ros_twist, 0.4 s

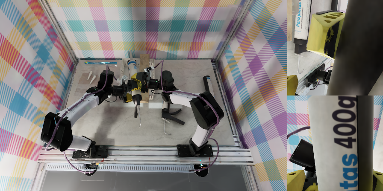R 323 45 271, 13 99 4, 7 4 -100, 71. L 273 30 237, 11 -93 -36, 11 -35 93, 85. Camera -189 -9 980, 51 0 -86, -1 -100 -1

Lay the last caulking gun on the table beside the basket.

right_twist: {linear: {x: -0.004, y: 0.000, z: -0.020}, angular: {x: -0.05, y: 0.05, z: 0.01}}
right_gripper: {position: 0.006}
left_twist: {linear: {x: -0.019, y: 0.087, z: 0.023}, angular: {x: -0.04, y: -0.67, z: -0.13}}
left_gripper: {position: 0.100}
